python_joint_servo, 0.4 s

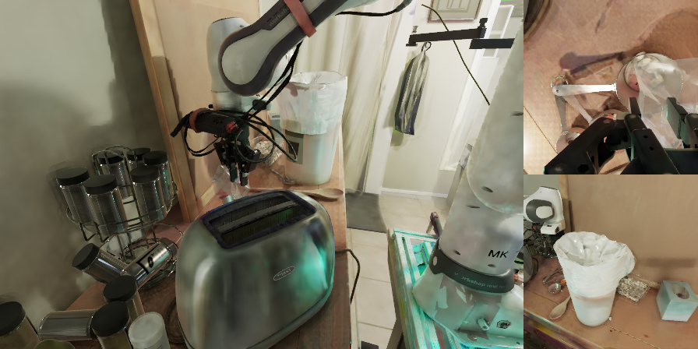R joints -22 -1 17 -130 0 127 107, 506 -49 114, -3 1 -100, 93 -37 -3, 30. Camera 261 494 407, 29 -86 -43, -95 -31 -2
arm.servo_j([-0.386, -0.018, 0.290, -2.266, -0.003, 2.209, 1.868])
arm.gripper.move(0.030)

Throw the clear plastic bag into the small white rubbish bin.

arm.servo_j([-0.384, -0.152, 0.251, -2.167, 0.026, 1.997, 1.659])
arm.gripper.move(0.000)
